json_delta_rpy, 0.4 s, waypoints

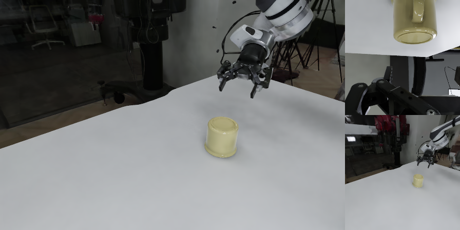R 603 -72 157, -27 82 -50, -95 -30 1, 88. Camera 288 402 421, 67 -52 -52, -62 -78 -2

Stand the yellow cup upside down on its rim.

{"arm": {"position": {"x": 2.0, "y": -0.1, "z": -2.2}, "rotation": {"roll": 0.0, "pitch": -0.3, "yaw": -0.3}}}
